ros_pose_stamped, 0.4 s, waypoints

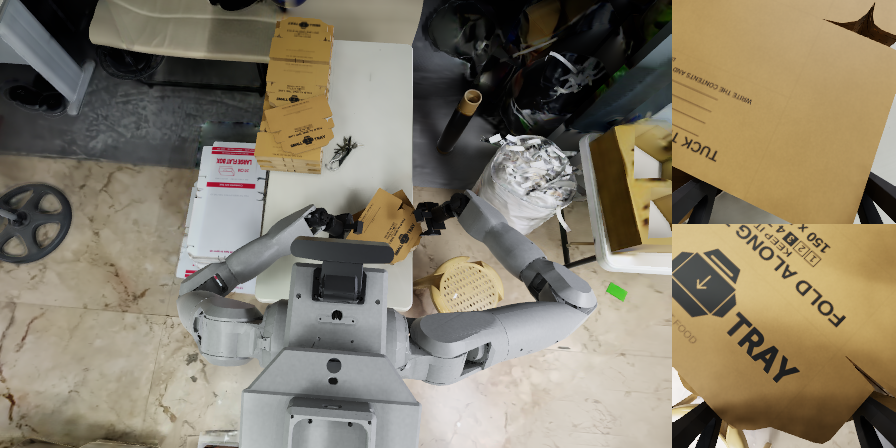R 445 -288 106, -15 53 -84, 96 28 1, 80. L 380 -38 102, -4 -60 -80, -100 7 0, 82. Camera -5 6 1470, 30 1 -95, 8 -100 1
right_pose: {position: {x: 0.4451, y: -0.2885, z: 0.1057}, orientation: {x: -0.573, y: -0.769, z: -0.175, w: 0.225}}
right_gripper: {position: 0.0800}
left_pose: {position: {x: 0.3796, y: -0.0378, z: 0.1024}, orientation: {x: 0.647, y: -0.694, z: 0.215, w: 0.232}}
left_gripper: {position: 0.0825}

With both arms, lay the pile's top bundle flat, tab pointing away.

right_pose: {position: {x: 0.4467, y: -0.2947, z: 0.1203}, orientation: {x: -0.573, y: -0.768, z: -0.176, w: 0.226}}
right_gripper: {position: 0.0900}
left_pose: {position: {x: 0.3802, y: -0.0339, z: 0.1175}, orientation: {x: 0.646, y: -0.694, z: 0.219, w: 0.230}}
left_gripper: {position: 0.0900}
